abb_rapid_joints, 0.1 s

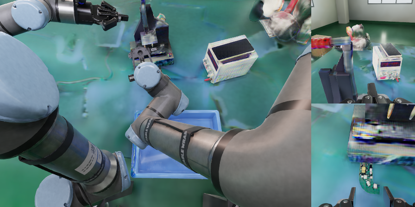R joints -29 -117 -113 -11 69 33, 512 157 85, 52 22 -82, 39 -92 0, 44. L joints -60 -102 -101 -94 23 120, 612 222 300, 30 -89 -35, -95 -32 -1, 1. Camera 85 -9 764, 39 13 -91, 15 -99 -7
T_ROB_R: MoveAbsJ [-28.7,-116.9,-113.5,-11.2,69.4,32.8], vmax, fine, tool0;
T_ROB_R: g_MoveTo 44.0;
T_ROB_L: MoveAbsJ [-59.6,-102.3,-101.5,-94.3,23.2,120.3], vmax, fine, tool0;
T_ROB_L: g_MoveTo 0.7;

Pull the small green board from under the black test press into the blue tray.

T_ROB_R: MoveAbsJ [-28.5,-117.5,-112.7,-11.5,69.4,32.8], vmax, fine, tool0;
T_ROB_L: MoveAbsJ [-59.2,-102.4,-101.1,-95.4,23.4,121.0], vmax, fine, tool0;
T_ROB_L: g_MoveTo 0.0;
